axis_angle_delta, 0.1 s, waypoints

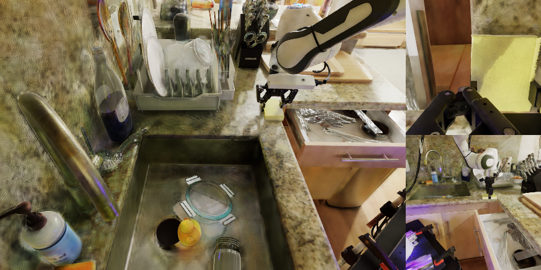R 657 2 9, 0 -1 -100, 62 78 -1, 59. Camera 260 618 512, 58 -44 -68, -59 -81 2

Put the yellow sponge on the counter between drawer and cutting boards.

position: -0.9 -1.6 4.3; rotation: 0.82 0.22 0.53 0.7; gripper: 1.9
